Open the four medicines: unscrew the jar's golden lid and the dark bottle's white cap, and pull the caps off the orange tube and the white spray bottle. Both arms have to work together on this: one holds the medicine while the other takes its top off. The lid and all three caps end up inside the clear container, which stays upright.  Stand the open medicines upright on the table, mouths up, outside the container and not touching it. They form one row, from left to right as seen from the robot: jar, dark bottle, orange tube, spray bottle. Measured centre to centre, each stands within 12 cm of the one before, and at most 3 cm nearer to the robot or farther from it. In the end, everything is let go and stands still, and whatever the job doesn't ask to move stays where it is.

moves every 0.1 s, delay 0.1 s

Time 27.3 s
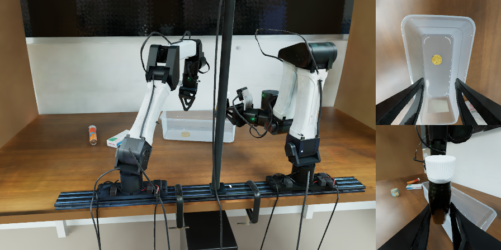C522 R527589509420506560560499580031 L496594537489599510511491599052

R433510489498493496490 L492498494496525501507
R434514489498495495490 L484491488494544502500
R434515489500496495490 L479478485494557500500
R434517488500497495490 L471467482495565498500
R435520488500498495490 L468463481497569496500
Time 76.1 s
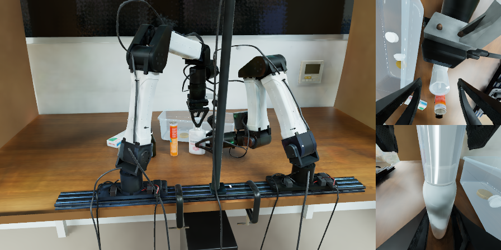C522 R504617496403521514514500599033 L507596496500600501512501401051

L499500500500500500460
L499500499500500500471
L499500499500500500471
L499500499500500500471
R504512498496502496490
R508522496493504493490
R512533494489506490490
R516542491486507488490
R517545490485507487490
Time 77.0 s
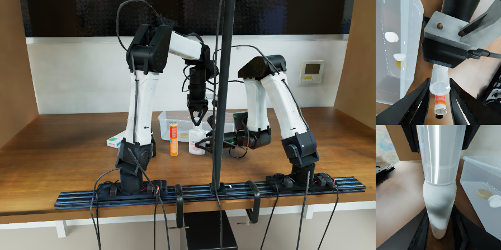C522 R504618496403521514515500599033 L507596496500600501512501401030

R518548489484508486490
R517546490485507486490 L499494498499490500490
R517545491485507487490 L499489498499479500490
R517545491486507487490 L499485499499461500490
R517545491486507487490 L500481500500446500490
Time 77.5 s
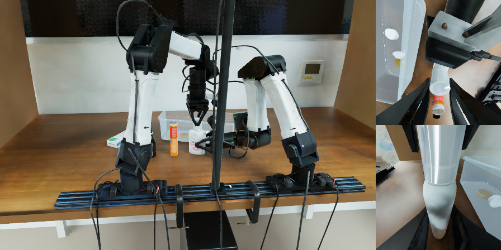C522 R504618496403520514515500599033 L507596496500600501521501402030

R516543491486508487490 L500477500500435500490
R517543492486508487490 L500473501500428499490
R518544493486508486490 L501469502502430498490
R519544493486508486490 L504464504504433496490
R516534495489506489490 L504455505506433494490
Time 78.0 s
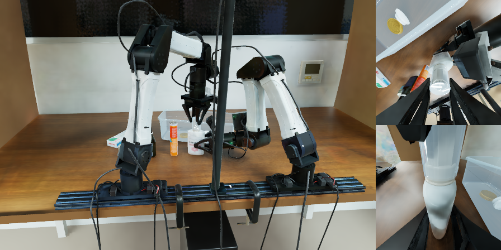C522 R503618495403520513513500599033 L506594495497600497581501442030

R512524497492505493490 L504454505508432491490
R508514500496503496490 L505454506509439491490
R505504502499502498490 L505455506510446490490
R504502502499501499490 L505464506509461492490
R503499503500501500490 L504473505506472494490
